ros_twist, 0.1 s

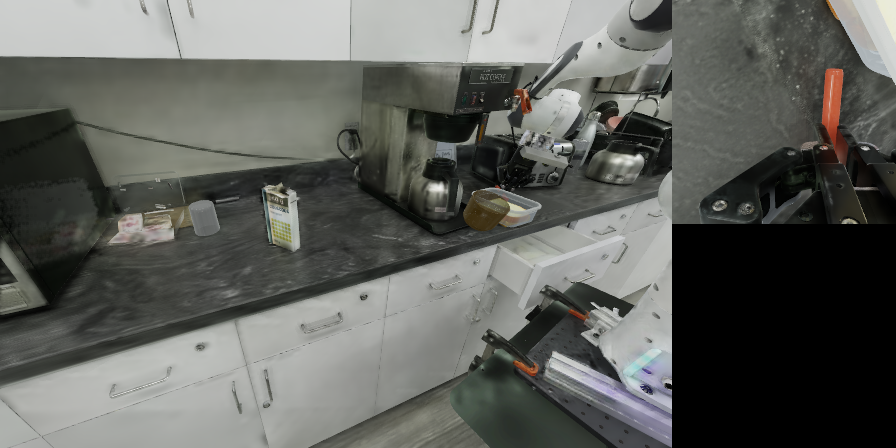R 384 497 238, -17 17 -97, -69 68 24, 11. Camera -636 45 619, 47 74 -48, 84 -54 -1

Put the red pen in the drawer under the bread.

twist: {linear: {x: 0.039, y: -0.166, z: 0.101}, angular: {x: -0.13, y: -0.08, z: -0.25}}
gripper: {position: 0.000}
